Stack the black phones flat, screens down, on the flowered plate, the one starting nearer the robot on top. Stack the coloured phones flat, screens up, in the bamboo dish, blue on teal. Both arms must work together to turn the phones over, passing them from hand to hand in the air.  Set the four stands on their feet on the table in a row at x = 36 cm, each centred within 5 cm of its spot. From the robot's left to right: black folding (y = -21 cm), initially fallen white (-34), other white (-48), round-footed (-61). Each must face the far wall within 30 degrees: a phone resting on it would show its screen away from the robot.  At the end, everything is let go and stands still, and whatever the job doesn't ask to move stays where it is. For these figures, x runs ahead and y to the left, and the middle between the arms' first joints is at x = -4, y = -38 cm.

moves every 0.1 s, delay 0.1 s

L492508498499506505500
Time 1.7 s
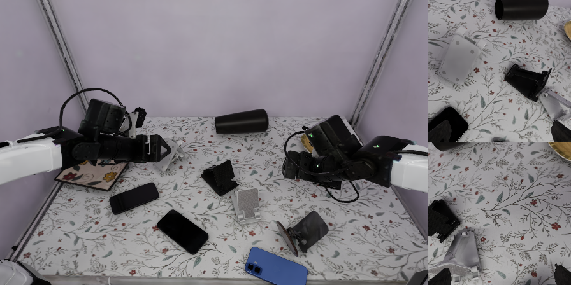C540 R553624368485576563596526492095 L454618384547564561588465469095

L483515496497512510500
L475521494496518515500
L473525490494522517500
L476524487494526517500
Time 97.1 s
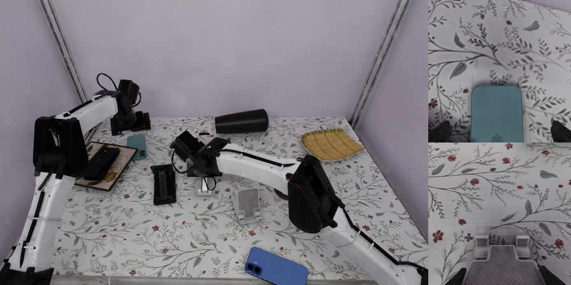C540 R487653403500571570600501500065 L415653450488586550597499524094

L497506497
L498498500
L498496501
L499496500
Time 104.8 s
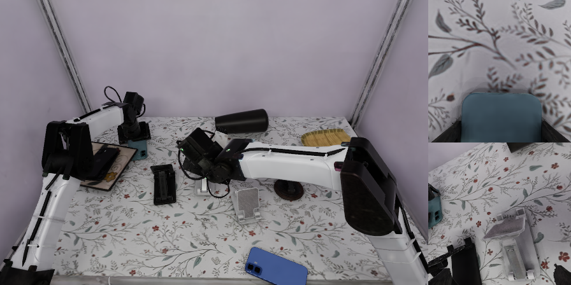C540 R489631386482562576588544485094 L416663451486586549596500527072

R503465494506507534500 L542497493
R503465494505506534500 L540496494
R506465494505506535500 L534494496
R508464495504505535500 L529491497
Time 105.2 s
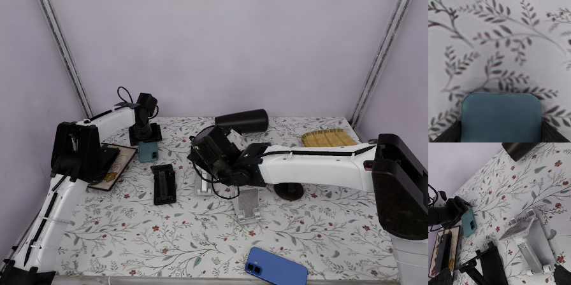C540 R492623384473552581572567481094 L429663449488587549597499525072

R511465494504505535500 L522484495
R513465494504504535500 L518477493
R516467495504503534500 L517464490501499496490
R518468495504503534500 L518451490502500489490
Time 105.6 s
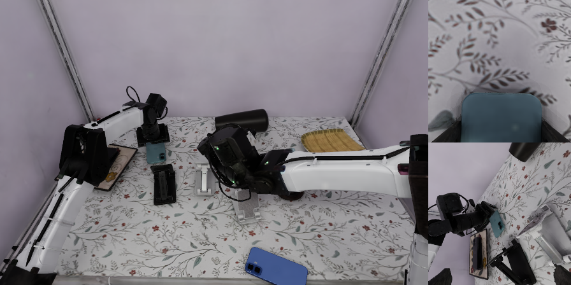C540 R496616381464542583552583480094 L435663446488588546597500525072

R513475497503502526500 L515451492503501489490
R513475495503501526500 L520440490504502483490
R515475493503500527500 L524432489505503479490
R515483493502500522500 L522437493505503481490
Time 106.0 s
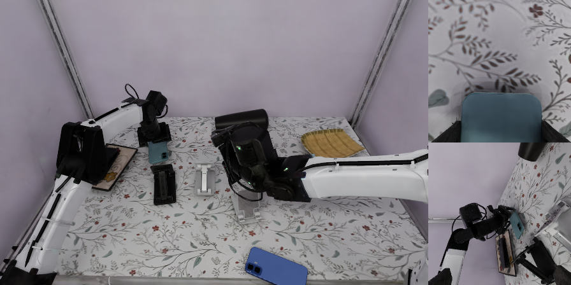C540 R500610379458531585530593481094 L438659442497591542597492525072

R518480492502500524500 L526435493506503479490
R518476491503499526500 L529437490505504477490
R517483490503499522500 L525447490504503480490
R512486494503499516500 L528443488505503477490
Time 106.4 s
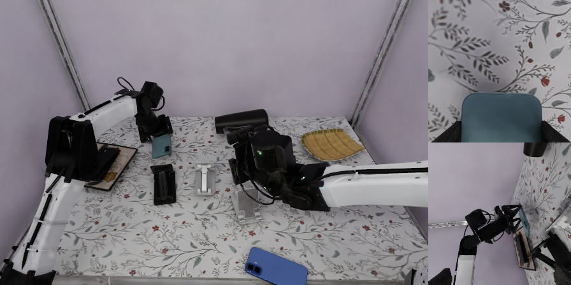C540 R507605376454521586508598481094 L445650437515590540594474523072

R503489498503499511500 L533439489506504475490
R501495499502498506500 L529444491507503478490
R501500499501498503500 L534439492508504476490
R502502499 L537437492508504474490
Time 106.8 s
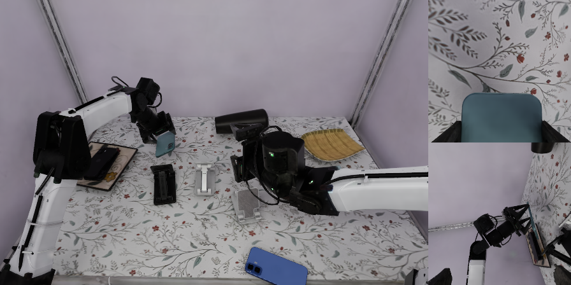C540 R507602376453516587501598483094 L451644432530588537589460523072

R502503499 L532442494508504477490
R503502500 L536440491508504475490
L541438488508505473490
R500497499 L537443489508505476490
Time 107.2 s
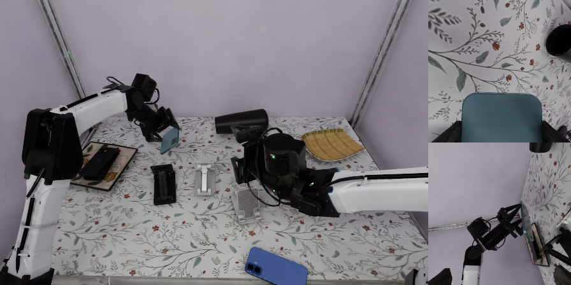C540 R508603376452516586501598482094 L457638428545582536580446524072

R500496499 L543439487509505474490
R500498499 L546437486509506472490
L540442488509505475490
R500502500 L543438486509506473490
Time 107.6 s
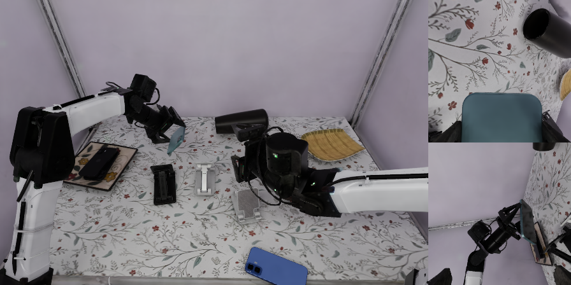C540 R508602376452514586499599484094 L465634423557575534571434524072

R499503500 L545436485510506471490
R500503500 L539440487509506474490
R500503500 L543438484509506472490
R499503500 L546434483510507470490
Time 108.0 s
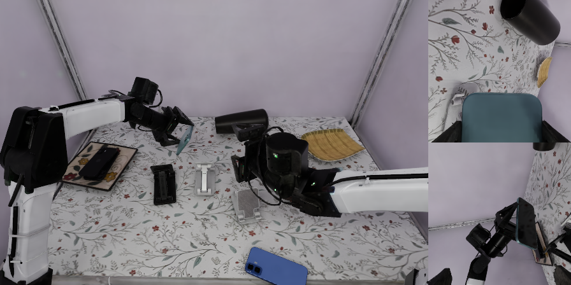C540 R508602376452514586499599484094 L475629418572562532557422525072

R499502500 L538439485510506474490
R499502500 L542436482510507472490
R499502500 L544433481511507470490
R499502500 L535438484511506475490
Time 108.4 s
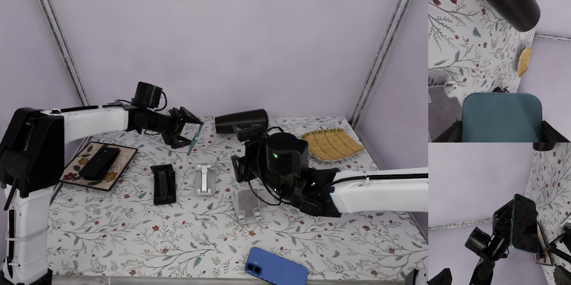C540 R508602376452514586499599484094 L484625413582548530542413526072

R500502500 L528441487511506479490
L530438486512506477490
R500502500 L535439481511505472490
L532444480511505475490
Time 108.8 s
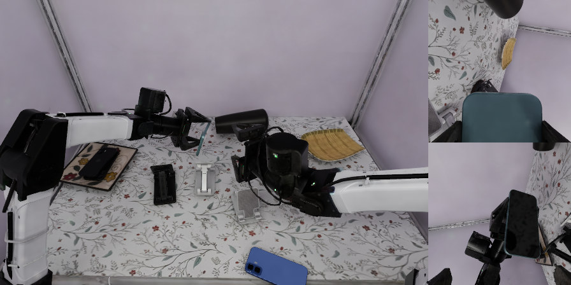C540 R508602376452514586499599484094 L491622410588536530529408526072

R500502500 L539445475510507472490
L542442474512507469490
L532446481512505473490
L522455487511504479490
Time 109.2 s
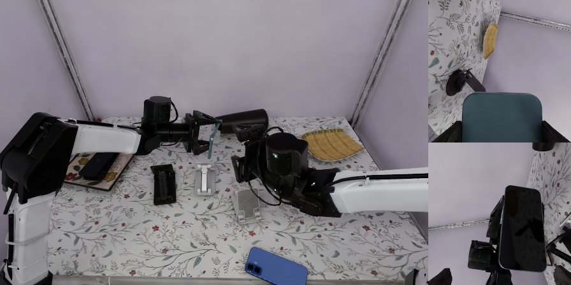C540 R508602376452514586499599483094 L502617402595518527511404525072

L512464495509503486490
R499501500 L505472500508502490490
L504478500507502493490
R499500501 L503481500507501494490
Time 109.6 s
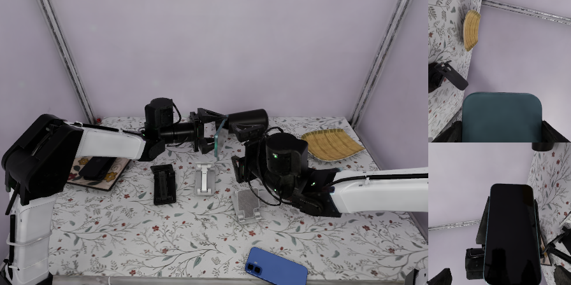C540 R508602376452514586499599483094 L505612401596510526504403522072

L503482500507501495490
R498500502 L502484500506501496490
R498501503 L501487501505501497490
R497501504 L500491501503500498490
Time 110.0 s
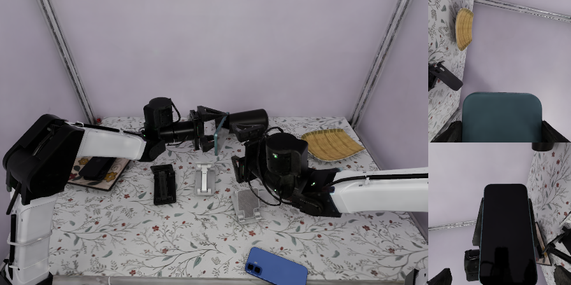C540 R508602376452515586500599483094 L505609401597505525500402518072

R496501505 L501494501
R495500508 L501496501
R494498511 L500497502
R491495516 L500498502
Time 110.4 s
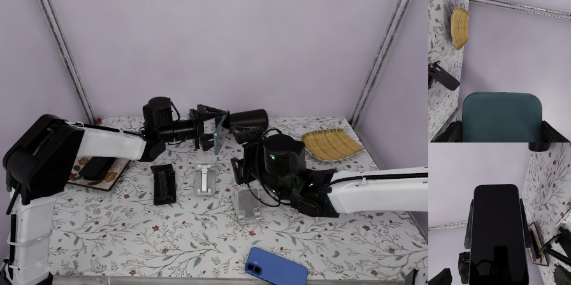C540 R508605376452517586502598482094 L505608401597504525499401517072

R488491521502501503500 L500498502
R486488524503500503500 L500498502
R486488523503500503500
R487488521503500503500
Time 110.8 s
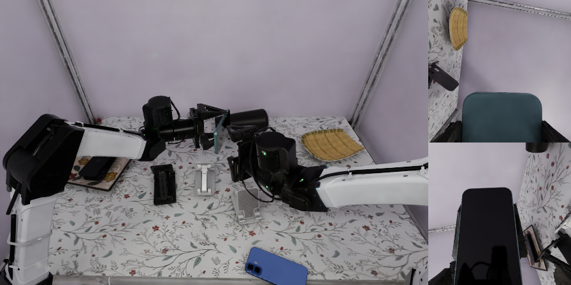C540 R505608382453518586502598480094 L505607401597503525499401516072

R489486518503500503500 L500502501
R490485515504500503500 L500502500
R491486513504500503500 L500502500
R492487513503500503500 L500502500
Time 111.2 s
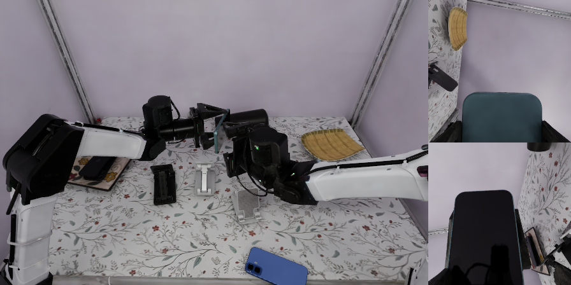C540 R503608386453518586502598480094 L505607402597503525499401516072

R491487513503499503500 L500502499
R491487513503499503500 L502502498
R491487510503499503500 L503502496
R492488507503498503500 L503502495
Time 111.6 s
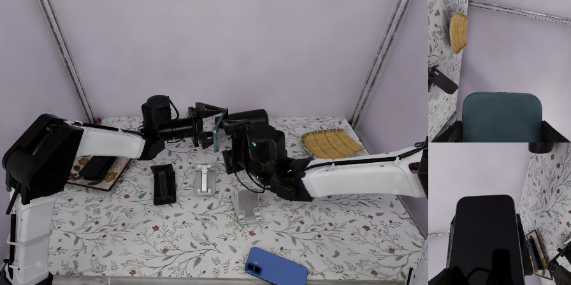C540 R502608389454518587501598481094 L504608403596503527499401517072

R492487505503498503500 L504501495
R492487504503498503500 L504501494
R492487504503498503500 L504501494
R492487504503498503500 L503501495
R492487503503498502500 L504500495
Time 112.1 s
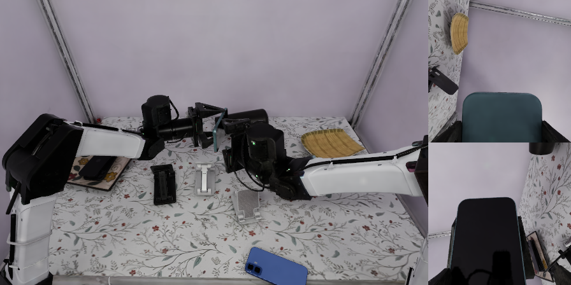C540 R502608390454518587501598481094 L504608403596504528499402518072

R492488501503498502500 L504500494
R492488501503498502500 L504501494
R493489501503498502500 L503500495
R494490500503498502500 L503500494
